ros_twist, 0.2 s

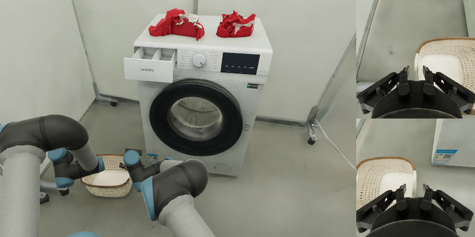R 623 417 170, 41 25 -88, 17 -97 -19, 50. L 596 710 176, 44 4 -90, 8 -100 0, 40. Camera -126 26 1218, 76 12 -64, 15 -99 0

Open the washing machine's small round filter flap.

right_twist: {linear: {x: 0.006, y: -0.001, z: 0.005}, angular: {x: 0.00, y: -0.04, z: -0.03}}
right_gripper: {position: 0.050}
left_twist: {linear: {x: 0.000, y: 0.000, z: 0.000}, angular: {x: 0.00, y: 0.00, z: 0.00}}
left_gripper: {position: 0.040}
